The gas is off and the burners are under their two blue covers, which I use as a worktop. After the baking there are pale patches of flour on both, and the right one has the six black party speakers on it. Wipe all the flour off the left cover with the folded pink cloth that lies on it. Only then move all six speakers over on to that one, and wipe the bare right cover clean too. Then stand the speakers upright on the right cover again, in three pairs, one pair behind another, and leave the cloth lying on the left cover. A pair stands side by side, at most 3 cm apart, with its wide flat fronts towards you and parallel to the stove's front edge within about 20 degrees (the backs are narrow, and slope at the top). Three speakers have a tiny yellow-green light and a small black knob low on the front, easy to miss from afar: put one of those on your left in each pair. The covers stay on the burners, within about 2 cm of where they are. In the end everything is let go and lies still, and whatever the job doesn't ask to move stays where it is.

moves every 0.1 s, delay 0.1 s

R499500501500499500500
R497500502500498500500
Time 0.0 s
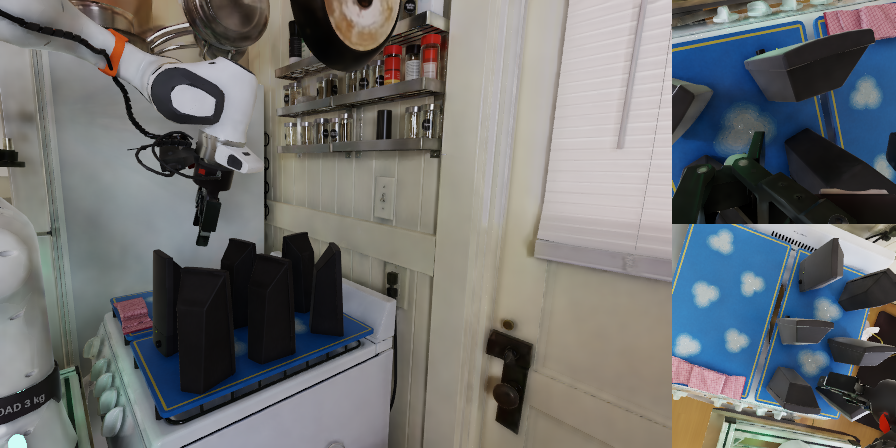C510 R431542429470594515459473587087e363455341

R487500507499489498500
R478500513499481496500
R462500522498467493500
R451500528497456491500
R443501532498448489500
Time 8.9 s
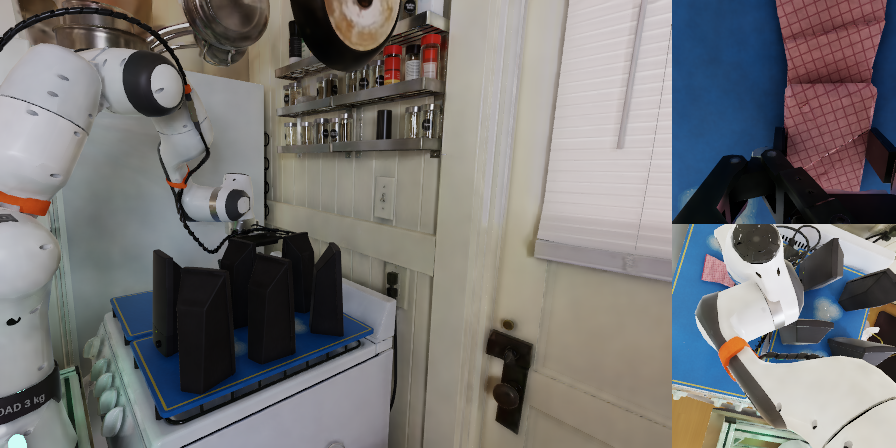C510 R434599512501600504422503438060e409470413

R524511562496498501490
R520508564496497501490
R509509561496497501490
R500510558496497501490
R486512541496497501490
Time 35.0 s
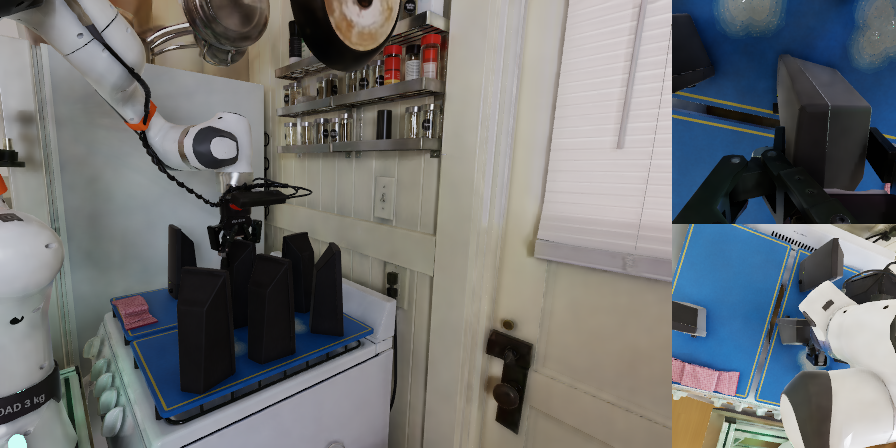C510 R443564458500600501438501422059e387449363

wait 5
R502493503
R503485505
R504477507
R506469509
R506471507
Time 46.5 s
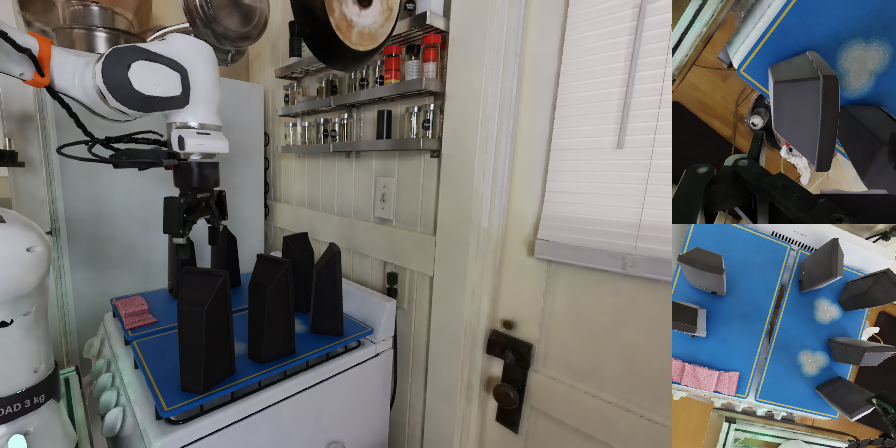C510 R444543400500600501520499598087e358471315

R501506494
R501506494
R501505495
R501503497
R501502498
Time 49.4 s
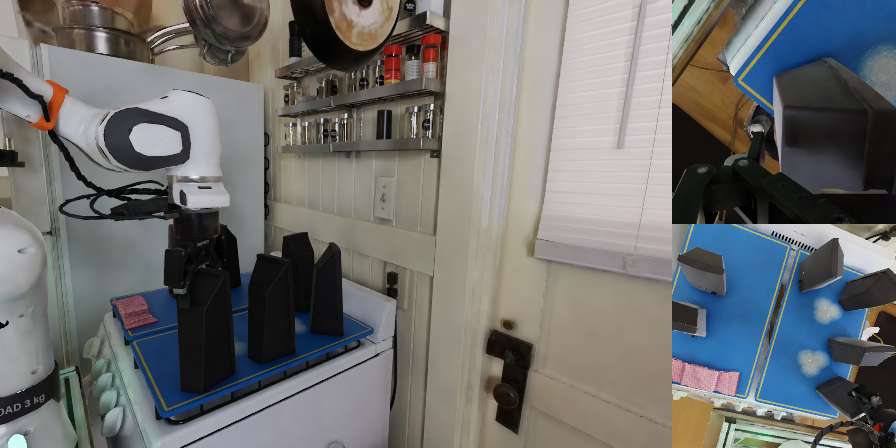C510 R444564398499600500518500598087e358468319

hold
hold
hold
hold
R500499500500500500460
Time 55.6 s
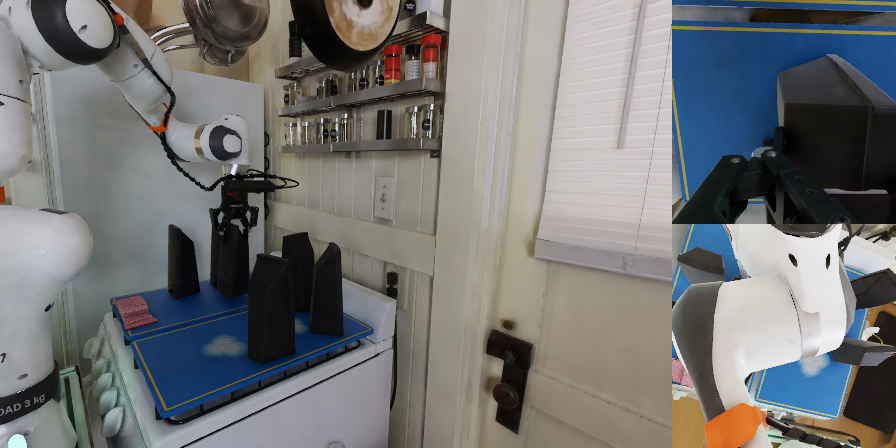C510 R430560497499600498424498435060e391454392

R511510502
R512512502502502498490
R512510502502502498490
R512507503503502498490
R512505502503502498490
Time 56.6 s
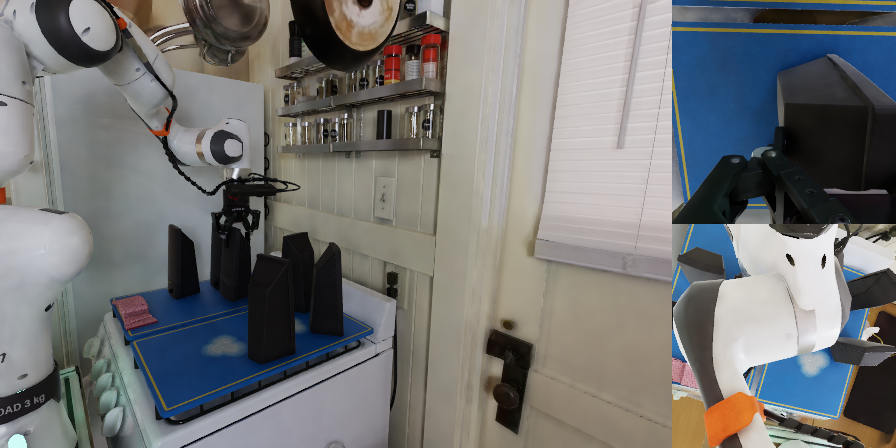C510 R432563498500600499423499436060e391455393

R503502499
hold
hold
hold
hold
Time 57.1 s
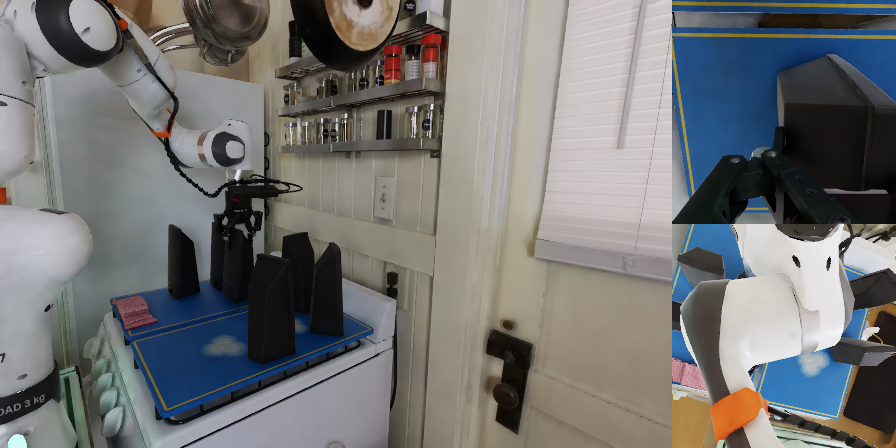C510 R433563498500600500423500436060e392455393

R498499498500500500527
R497499496500500500528
R496499493500500500527
R495499490500500500521
R496496489500501500512
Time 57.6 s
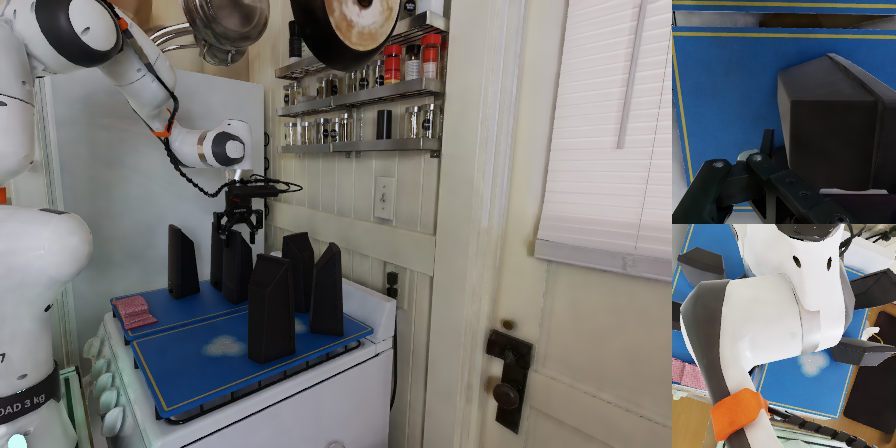C510 R433563498500600500423500436082e392454393

R498493489500502500500
R505474484500511499500
R512457478499520499500
R526448466498533499500
R538445457497543500500
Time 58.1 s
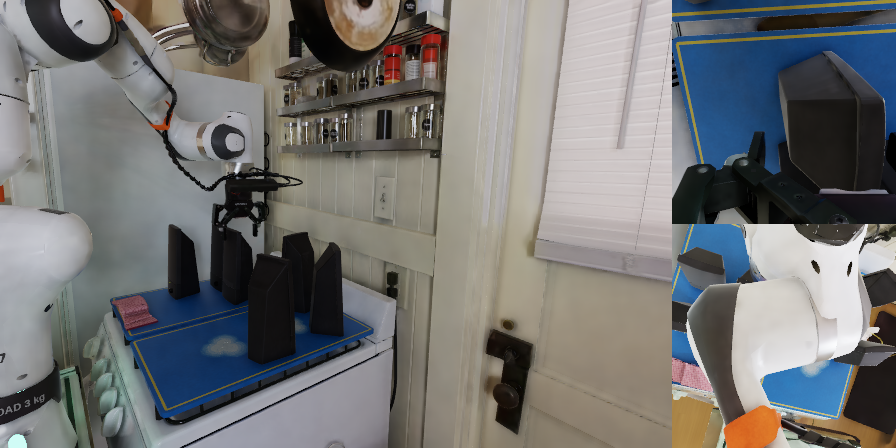C510 R435554495500600503414501448087e393453387

R552460456497552500500
R561477458496556500500
R571493468495557500500
R578501478494558500500
R575504490494552500500
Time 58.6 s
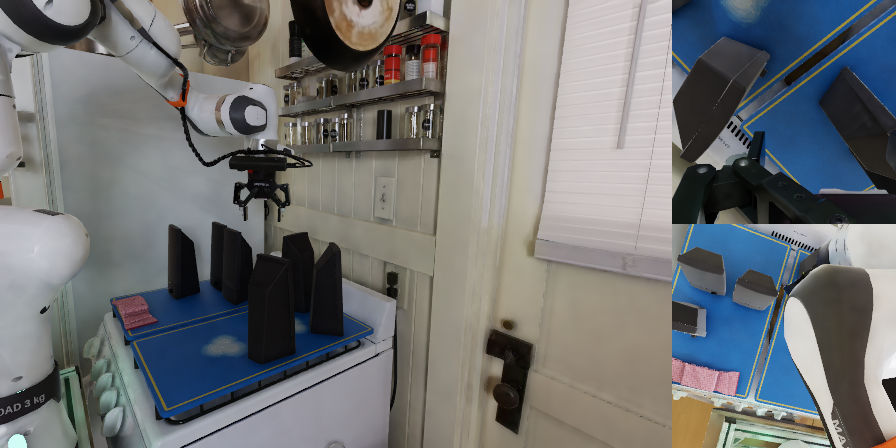C510 R459543483500600505401499513087e397451381

R570506500494546501500
R550507507494533501500
R533507509494523501500
R516506509494513502500
R505504506495508502500
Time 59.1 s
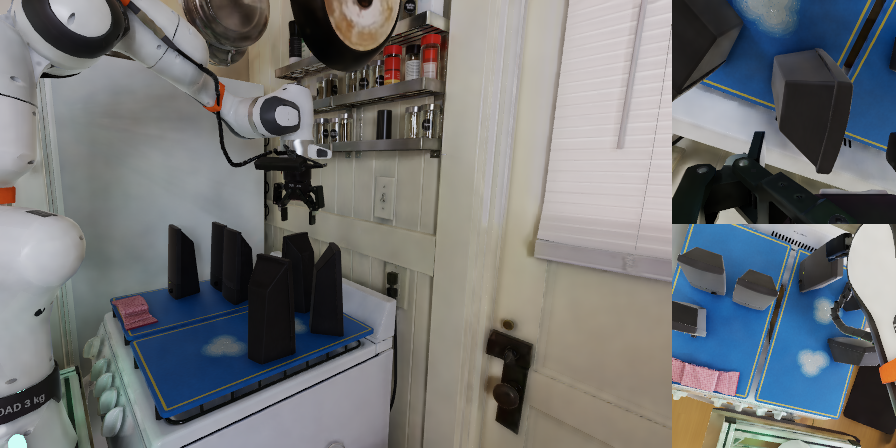C510 R479544483502600504414500551087e400454390

R501502503495505502500
R499501500495504502500
R498501498496503502500
R498502497496503502500
R498503497496503502500
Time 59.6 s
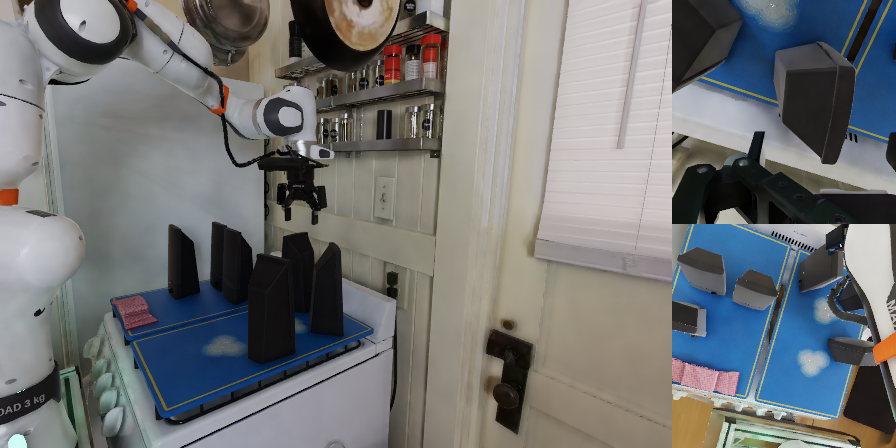C510 R479544484502600503415500552087e401456393

R499503498497503502500
R500502500498502501500
hold
hold
hold
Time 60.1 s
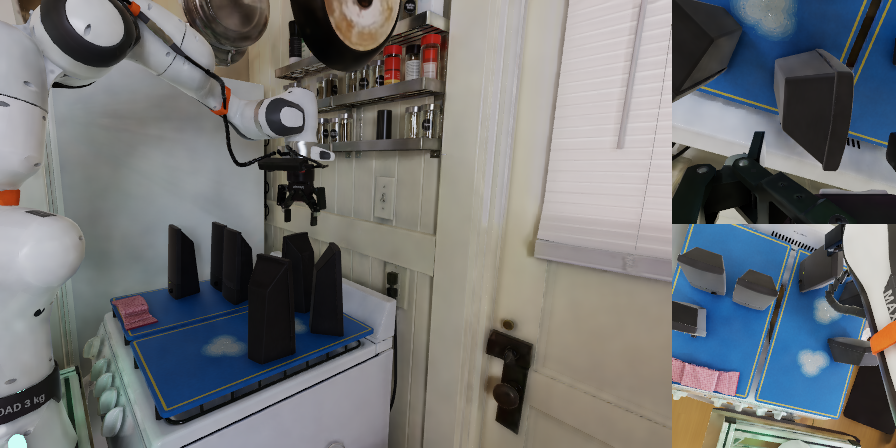C510 R479545484500600500416500554087e401456395

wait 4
R499501499500501500500
R498503498500502500500
R498513497500503500500
R497524497500504500500
R498540498500503500500
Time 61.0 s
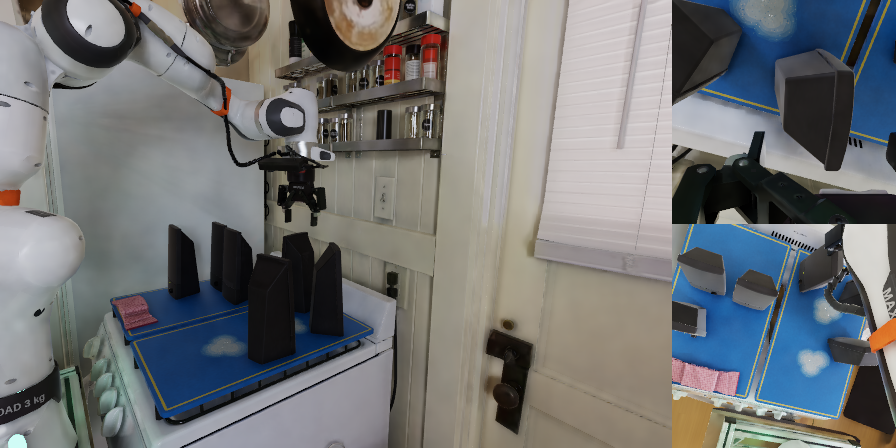C510 R479546483499600499418500557087e401457396

R500551500
R501552502
R501547502
R501532503502499498500
R501518503503499498500
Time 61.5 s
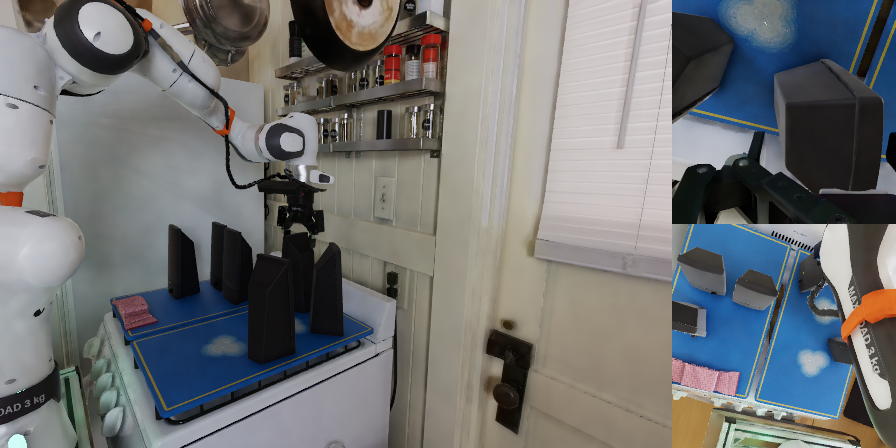C510 R478562483499600497419501559087e402459399

R501508503503498498500
R501503503503498499500
R500502503503498499500
R500502503503498499500
R500502503503498499500
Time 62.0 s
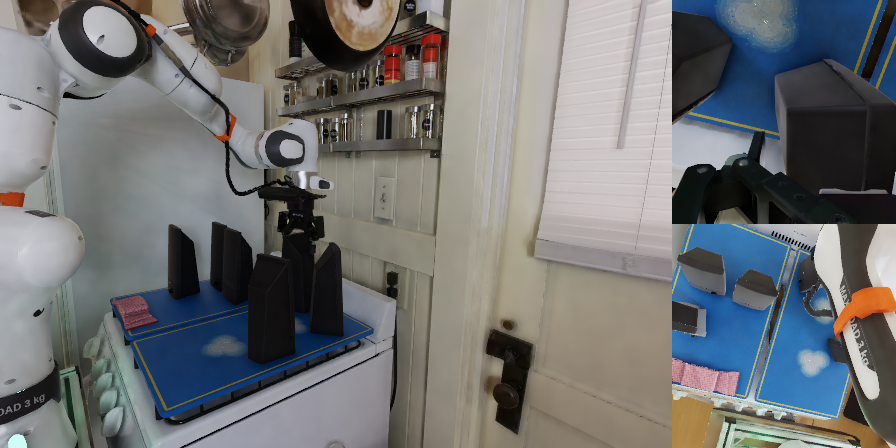C510 R479563483499600497419501559087e402459400

R499502501503498499500
R499502500
R498500498
R498498498
R498497499
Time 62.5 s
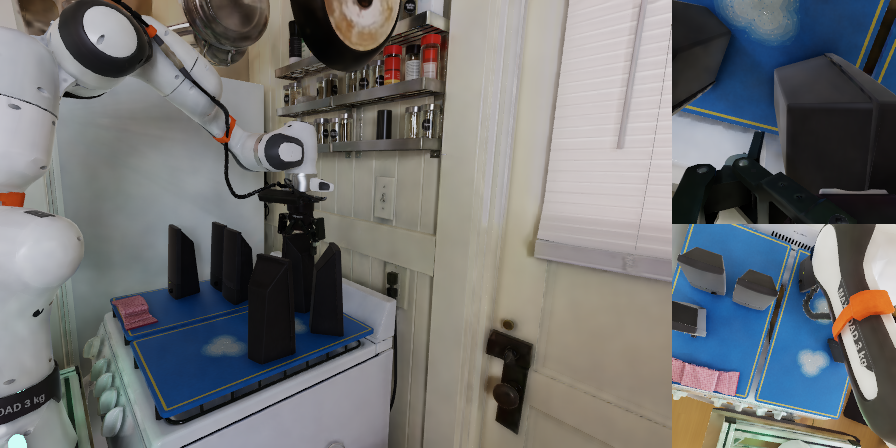C510 R479564483500600500418501558087e402459400

R498498499
hold
hold
hold
hold
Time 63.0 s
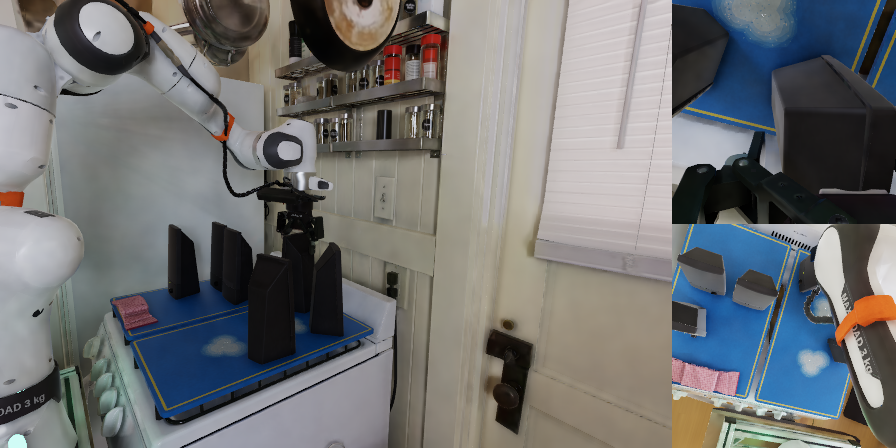C510 R478564483500600500418500558087e402458399

hold
R502501501499500500460
R502500501499500500460
R502500501499500500460
R502500501499500500460
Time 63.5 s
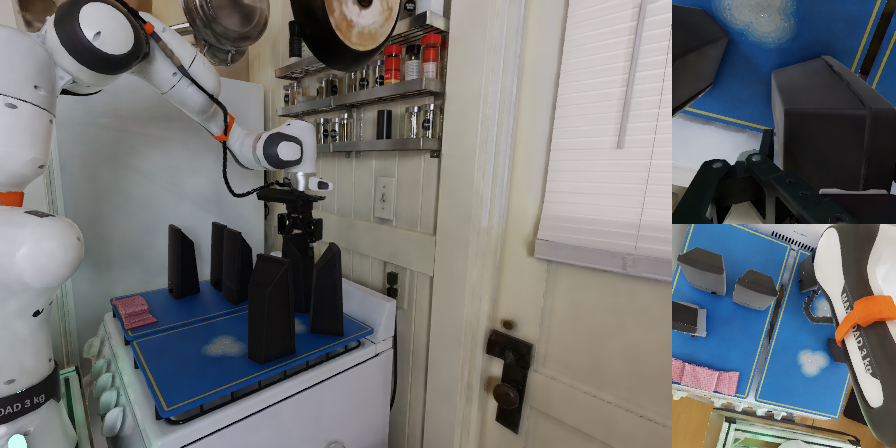C510 R478564483500600500418500558066e402458399

R502500501499500500460
R501501501499500500460
R500501501499500500460
R500501501499500500460
hold
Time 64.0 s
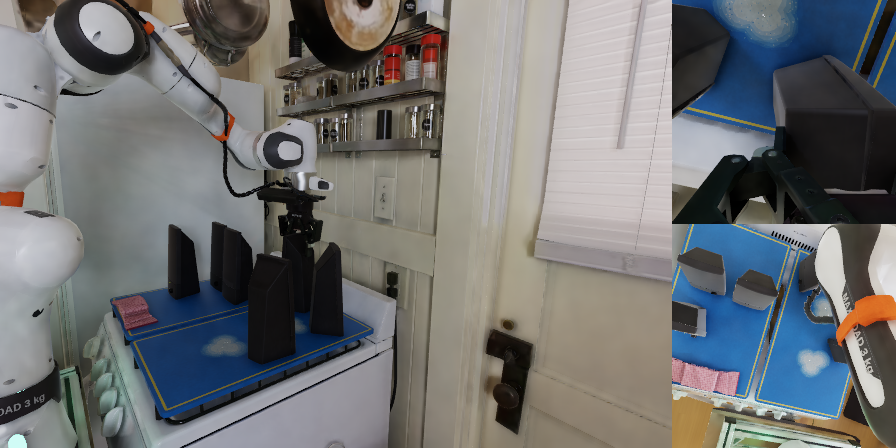C510 R479564483500600500418500558059e402459399

hold
hold
hold
hold
hold
R502493502
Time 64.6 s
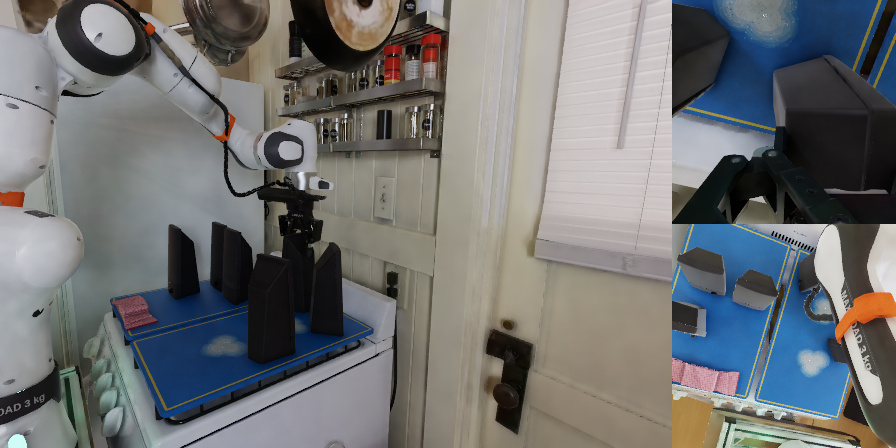C510 R479564483500600499418500558059e402459399

R503485504
R505477506
R506469507
R505471504
R505476501
R504482498
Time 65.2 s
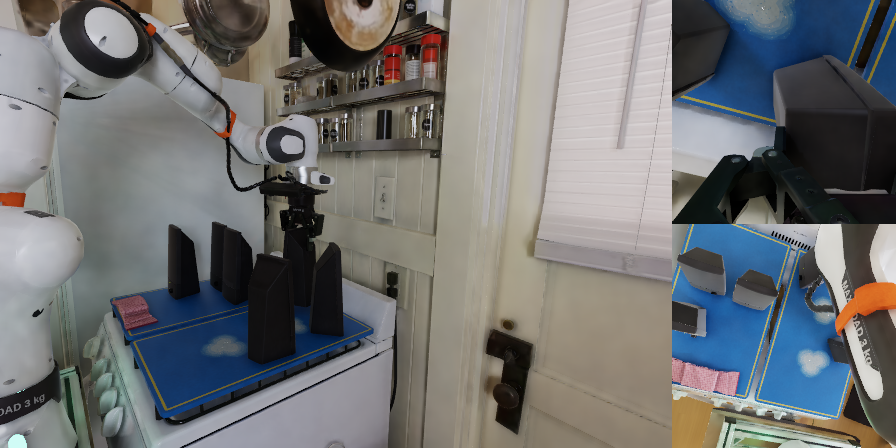C510 R479559486500600499418500557059e402460400

R503486496
R503488496
R503488496
R502488497
R501490497
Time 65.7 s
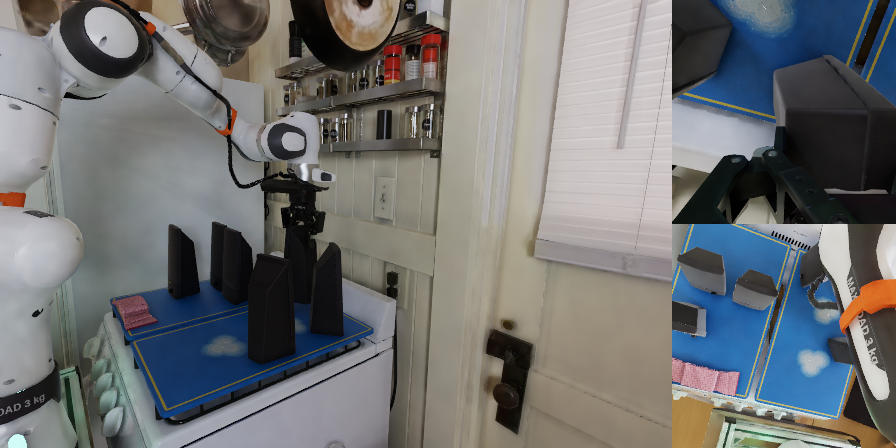C510 R480558486500600499418500557059e402459400

R499493497
R498496497
R498498497
R498500498
R498501498
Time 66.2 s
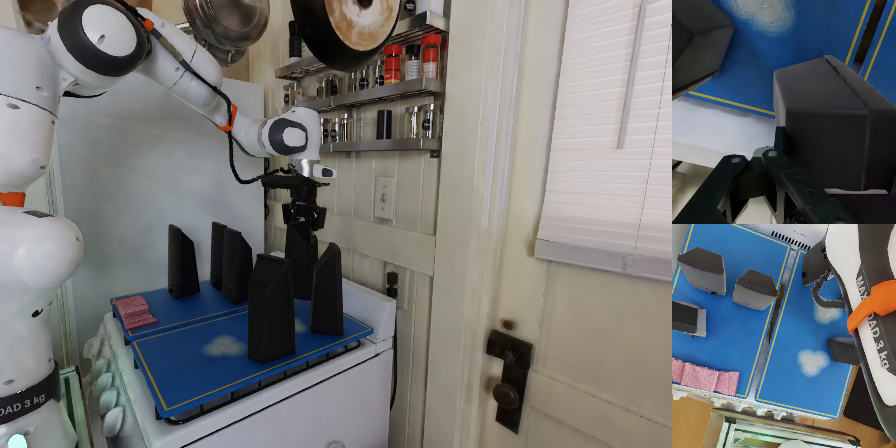C510 R481555486500600500419500558059e402459399

R498502499
R498502499
R498502499
hold
hold
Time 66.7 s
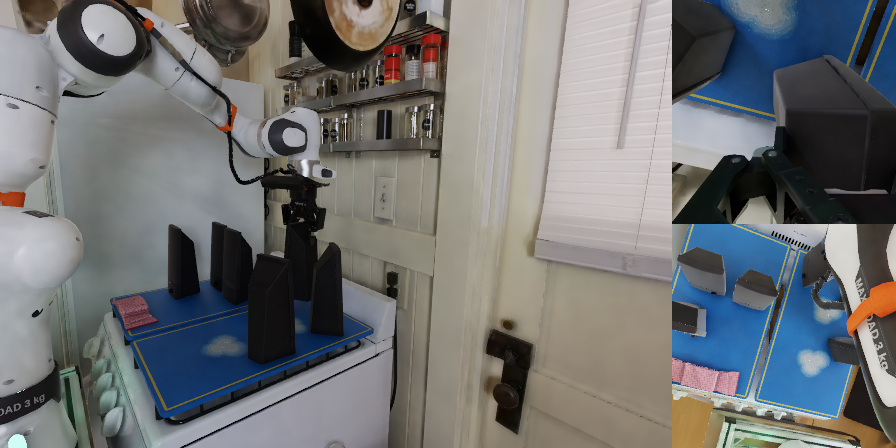C510 R480556485500600499419500558059e402459399

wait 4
R501500502
R501500502
R501500502
R500500503
R499499504501499499490
R491499514500493499490
R483499523500488499490
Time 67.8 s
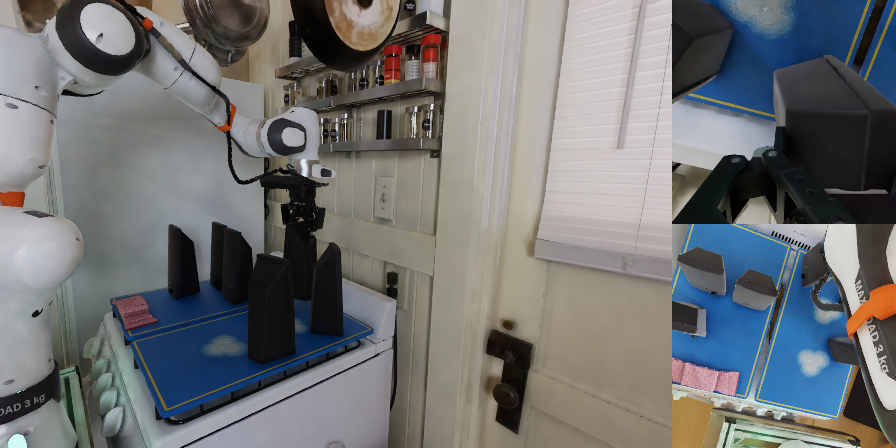C510 R479556486500600500418500557059e402459399

R471499540500475500490
R463499554500464500490
R459499564500454500490
R458502569499448499490
R458505570498444499490
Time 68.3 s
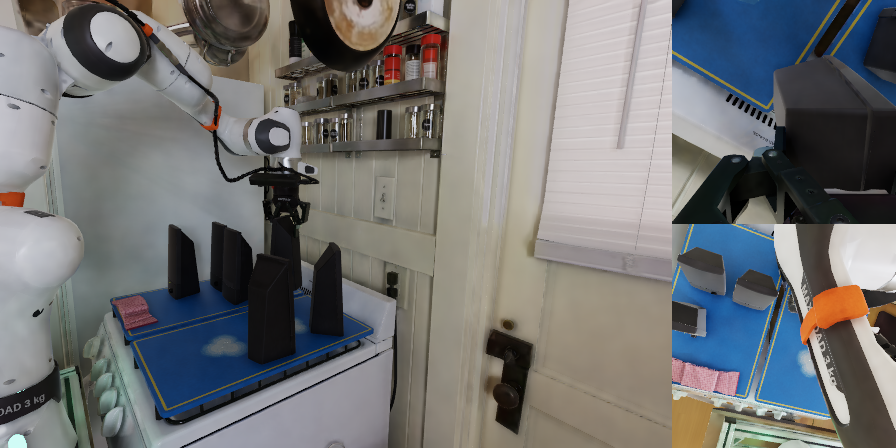C510 R463554504500600503402500518059e400461403

R458506569497442499490
R459507568496444500490
R460506568496447500490
R467509560496457500490
R474512553496466500490
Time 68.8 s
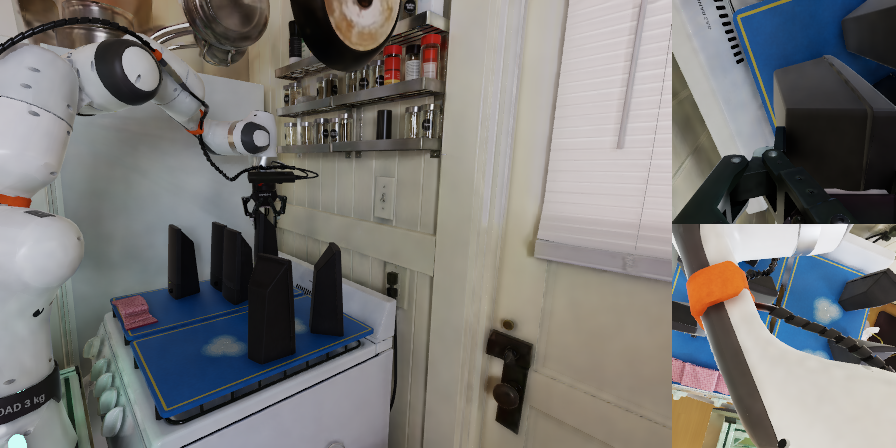C510 R443554528501600503412503453059e398468414

R486516536496477501490
R496519524496485501490
R503518513496492501490
R505515506497495501490
R505514503497496502490
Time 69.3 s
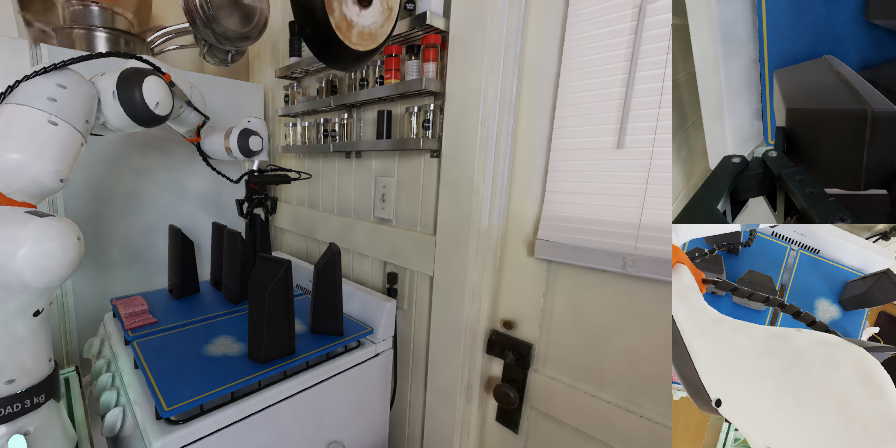C510 R438558537502600502421503438059e398475422

R504514501497497502490
R504515501498497502490
R503517502498497502490
R503517502498497502490
R503516502498497502490
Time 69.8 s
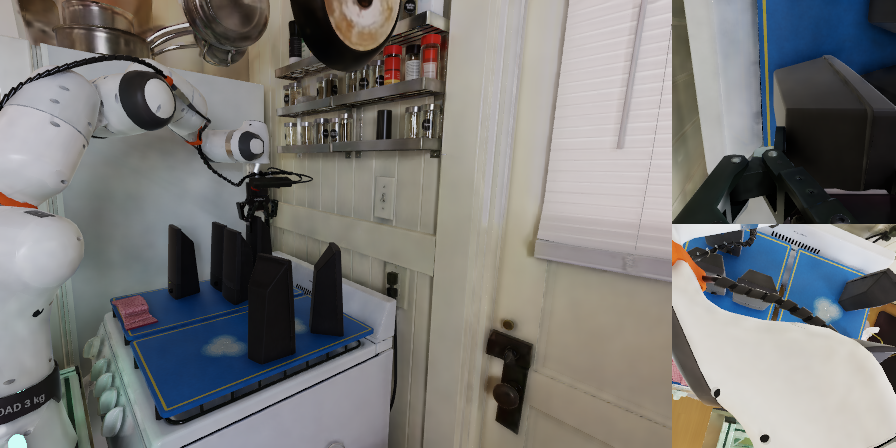C510 R438560536502600501422502438059e399476423

R503513503499497502490
R503511503499497502490
R503509503499497502490
R503509503499497502490
R503509504499497502490
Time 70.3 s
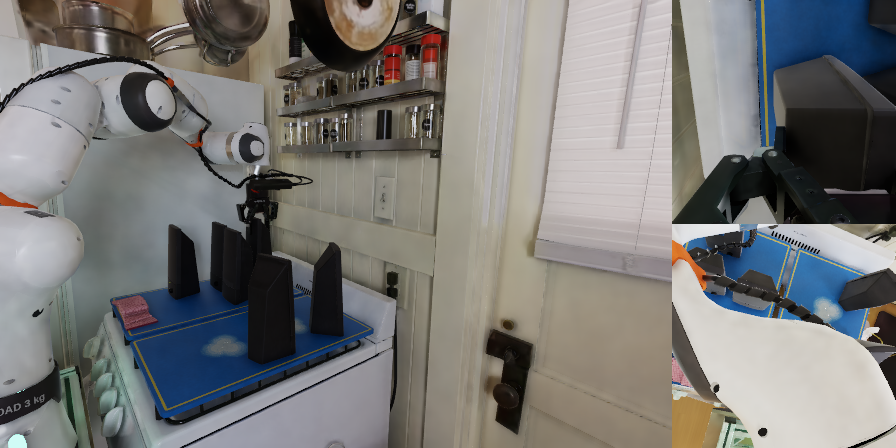C510 R438561536501600501422501437059e399477423

R502508504
R501506504
R499503502
R498500501
R497498499
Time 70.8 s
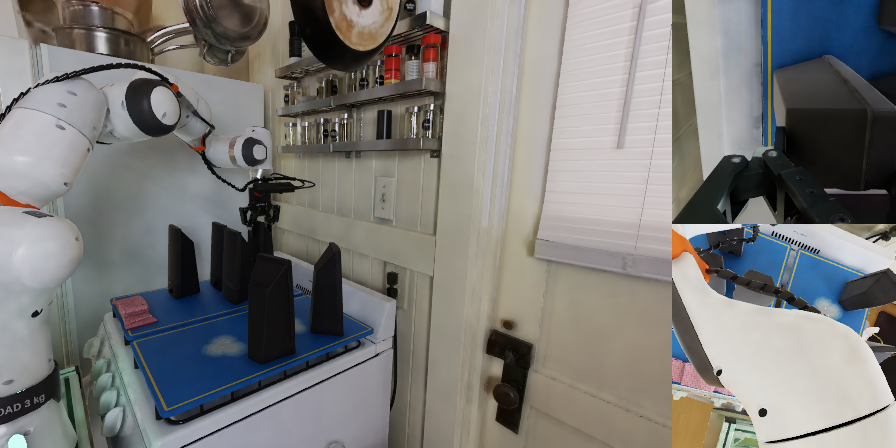C510 R440564537501600500424501435059e400479425

R496498499
R497499498
R498499498
hold
hold
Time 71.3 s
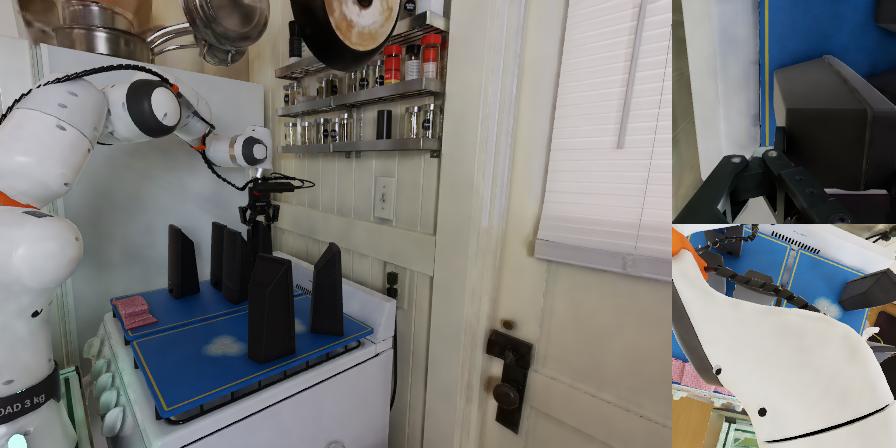C510 R439563537500600500423500436059e400479425

hold
hold
R500500497500501499528
R499500495500501499528
R498500492500501499528
R497501489500501500522
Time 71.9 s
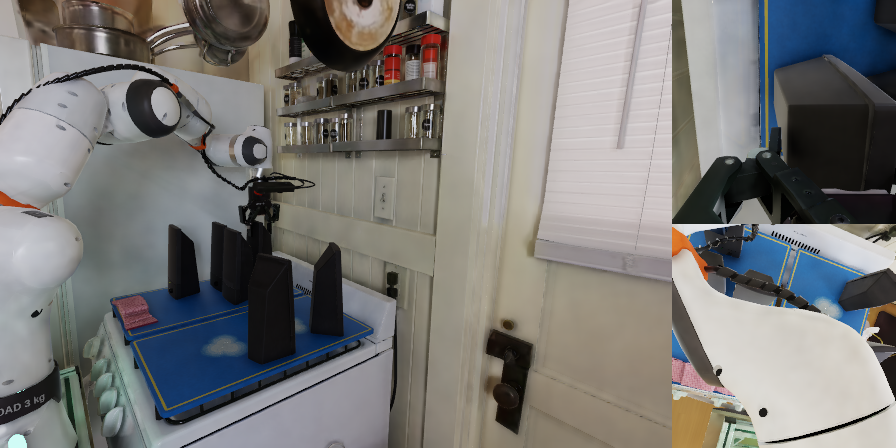C510 R439562538500600500423500436073e400478425

R498500487500501500513
R499498487499501500505
R507480478499503499500
R514463469499504499500
R527456451499508499500
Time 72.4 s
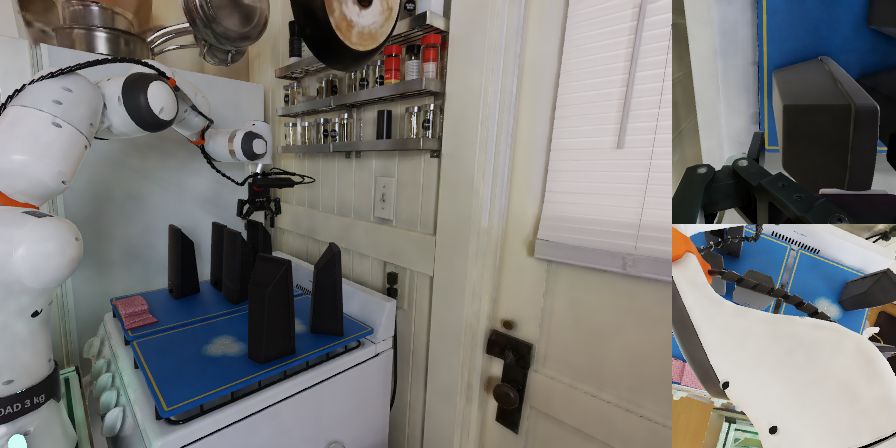C510 R440556535500600501423500437087e400474420

R536455436499510499500
R543472424499512499500
R544489417498513499500
R544503414497512499500
R543511416498512498500
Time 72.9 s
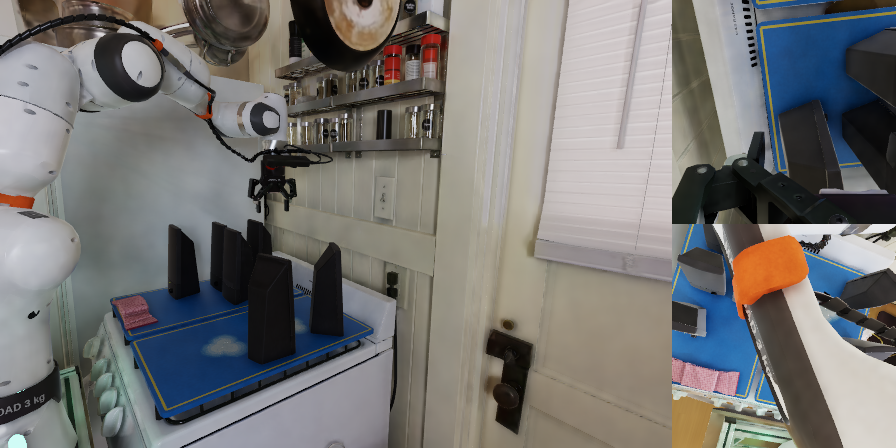C510 R457541512498600501414499449087e402463407

R544513420499512497500
R544512423500511497500
R545511424500511497500
R546509425500511497500
R547509427500511496500
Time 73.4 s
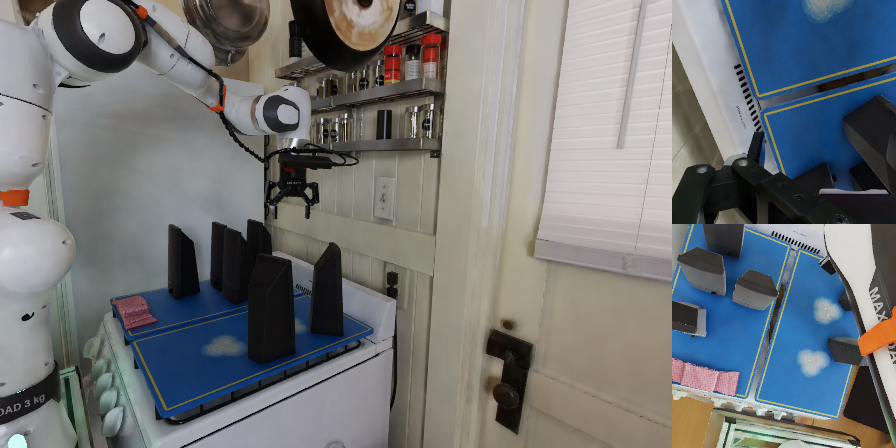C510 R475542485497600500407497463087e403456393

R547509428500511496500
R546509431500511496500
R545509433500511496500
R539508444500509496500
R532508454499507496500
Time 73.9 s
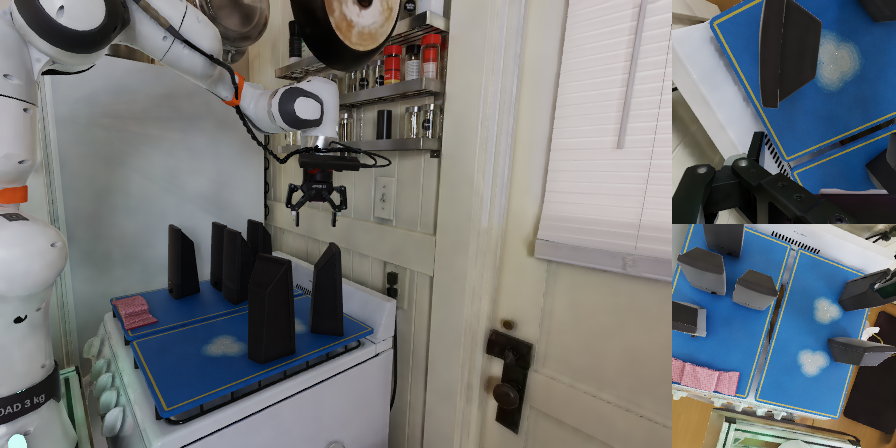C510 R493542460497600501402497479087e405454384

R521508471499504496500
R513509483499502496500
R507509492499500496500
R504509495499499496500
R504508496499499496500
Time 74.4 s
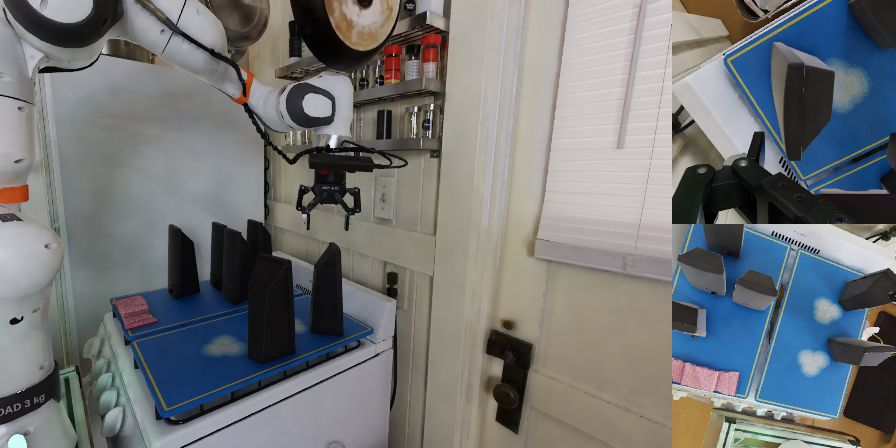C510 R498542453497600501402497483087e405453381

R504508496499499496500
R504508496499499496500
R504508496499499496500
R502507496499499497500
R500504497
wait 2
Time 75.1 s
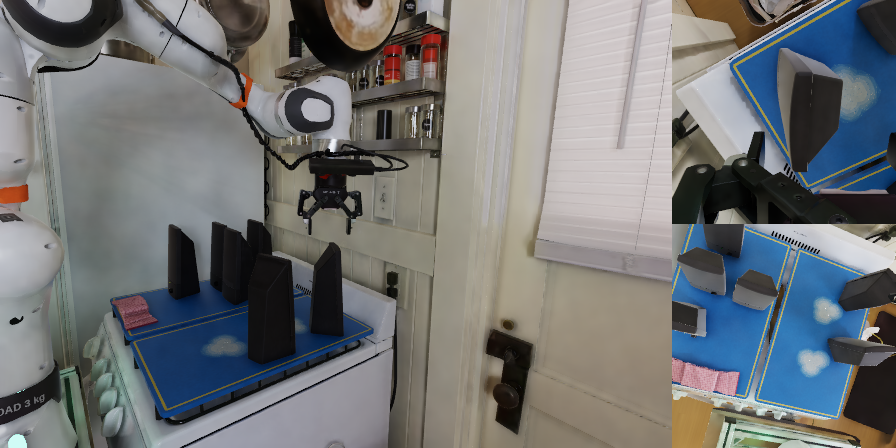C510 R499545452500600500402500482087e405453381

R499498501
hold
hold
hold
hold
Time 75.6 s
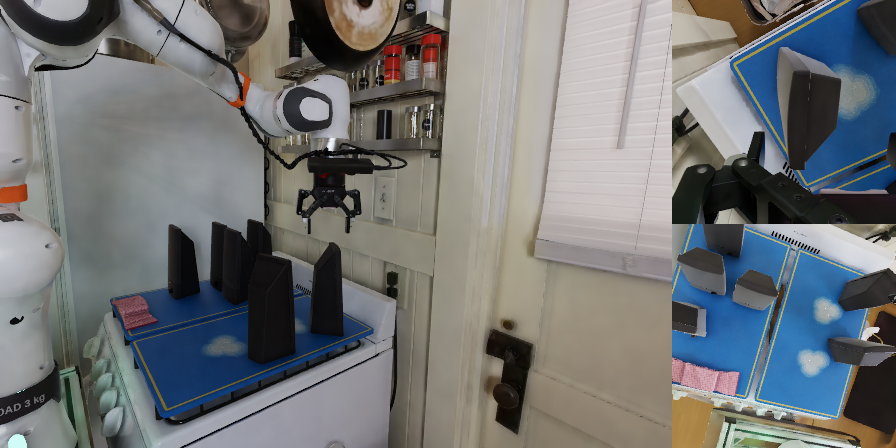C510 R499544452500600500402500481087e405453381

R501503500
R501504500499502500500
R501515499
R501525500
R502539500
R502550501
R503550502
R503545503
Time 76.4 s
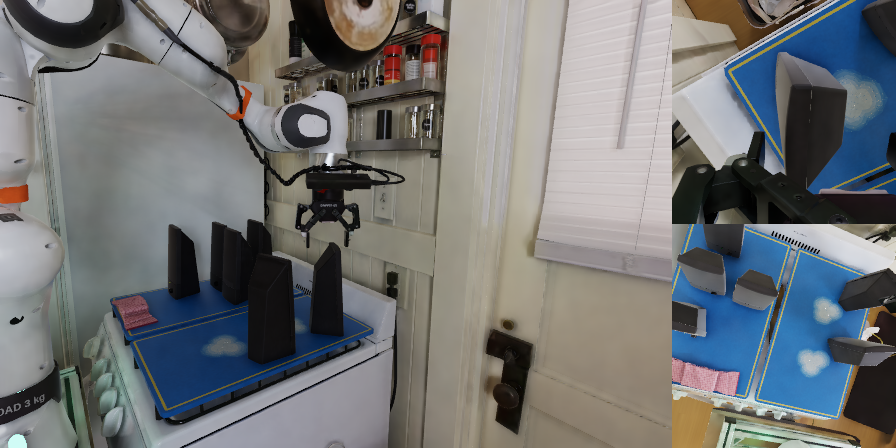C510 R498556451501600499402501482087e406454382

R503531504
R503518504
R502508505502502501500
R502503505503502501500
R502501505503502501500
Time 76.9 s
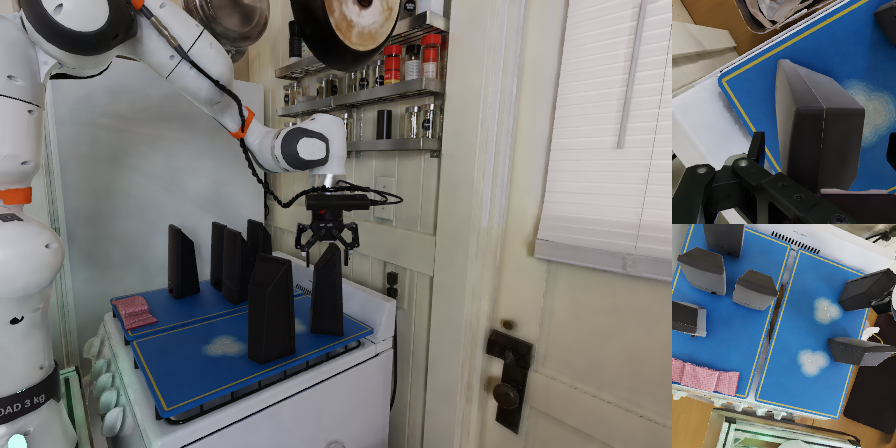C510 R499564451502600498402501482087e407455385

R501502504503502502500
R501502504502502502500
R501502503502502502500
R502502501
R502502501
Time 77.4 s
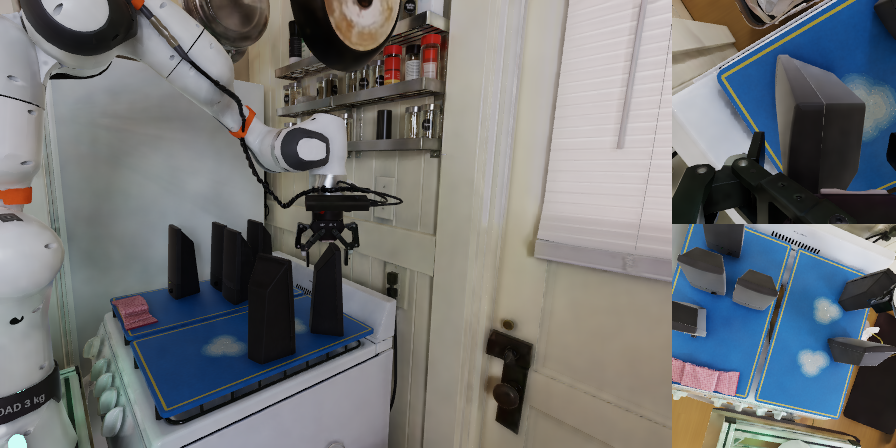C510 R498564452500600500401500484087e408455385

R502501501
R502501502
R502500502
R502499501
R502499501
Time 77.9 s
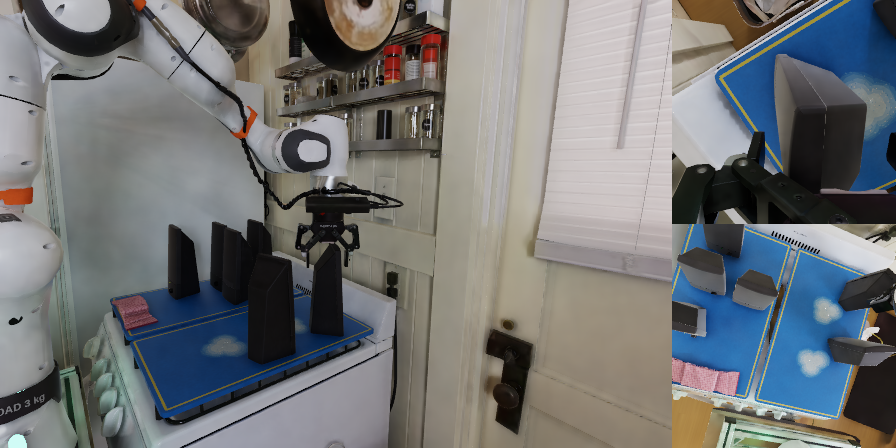C510 R498564452500600500401500484087e408455386

hold
hold
hold
hold
hold
R499500499500500500460
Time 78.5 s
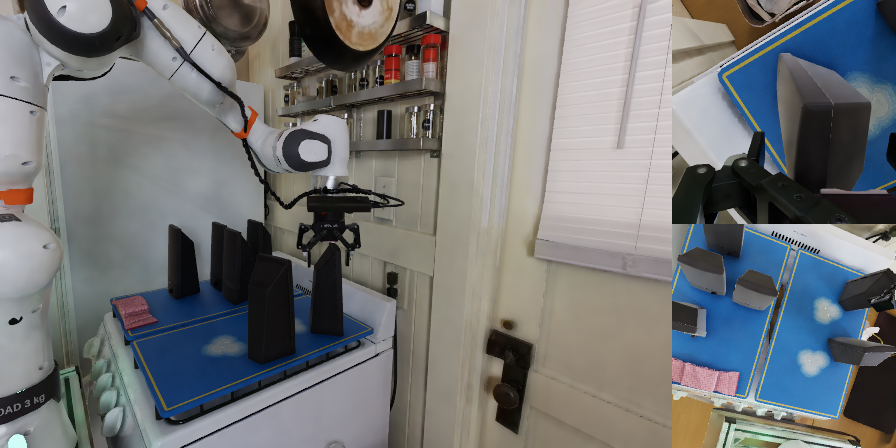C510 R499564452500600500401500484087e408455386

R499500499500500500460
R499500499500500500460
R499500499500500500460
R499500499500500500460
R500500499500500500460
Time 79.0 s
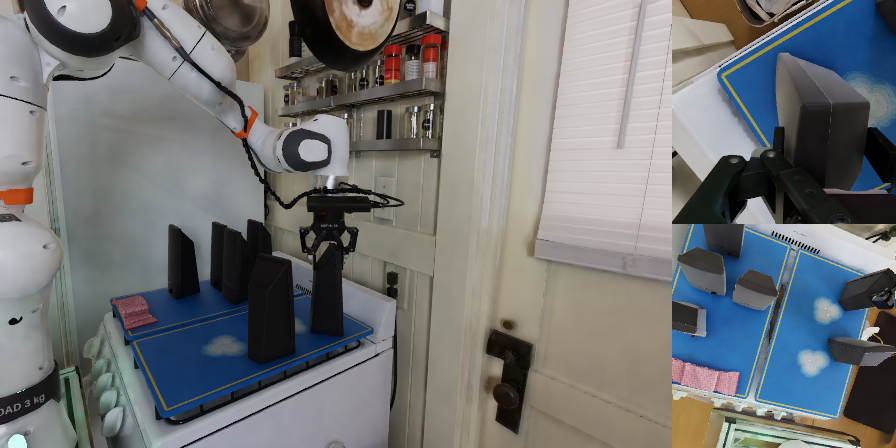C510 R499564452500600500401500484060e408455386

R500500499500500500460
R500500499500500500460
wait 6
R502492501
R504484502
R506476504
R508469505
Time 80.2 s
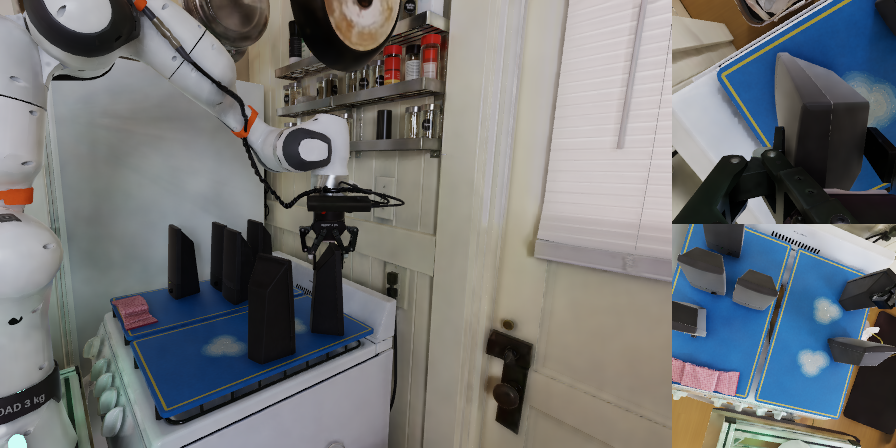C510 R500563452500600501401500484060e408455386

R505473504
R502479503
R499485502
R498489500
R497490500
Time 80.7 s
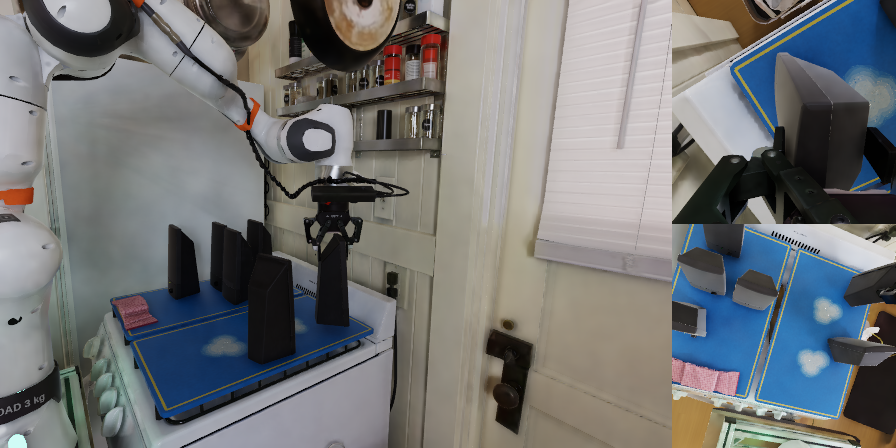C510 R501558453501600501401501484060e408455386

R498491501
R499493501
R499496500
R498498500
R498500499
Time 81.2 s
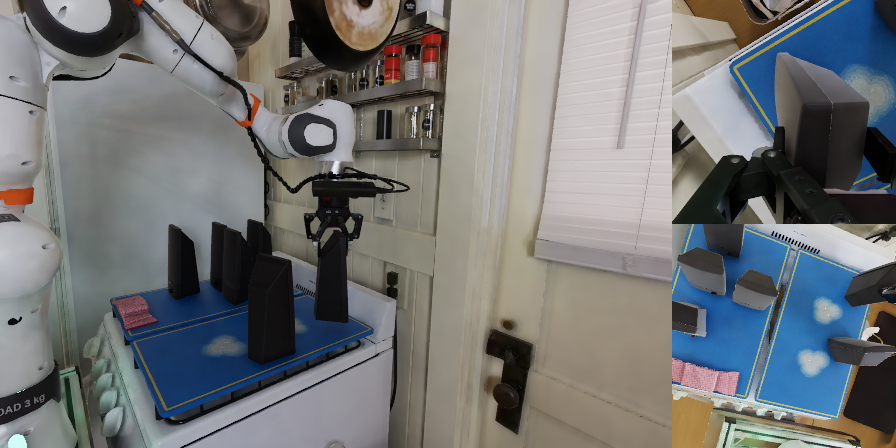C510 R501556454500600501401500484060e408455386

hold
hold
hold
hold
hold
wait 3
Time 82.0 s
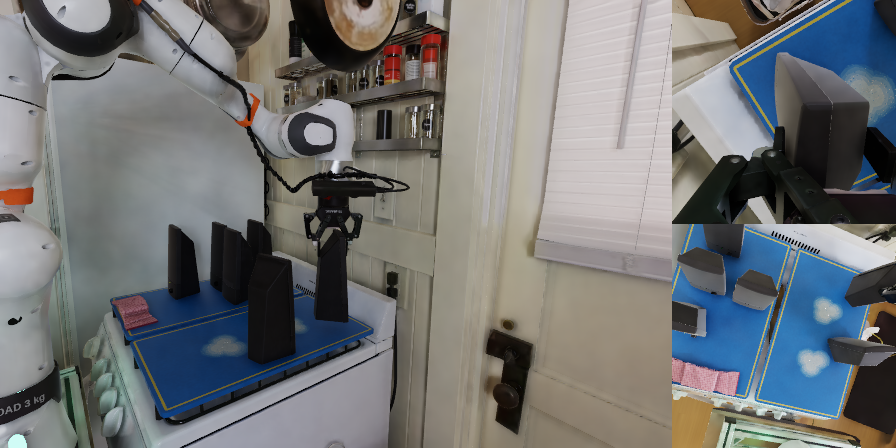C510 R501556454500600500401500483060e408455386

hold
hold
hold
R500500502500501499490
R499500504500503499490
R492500513500511499490
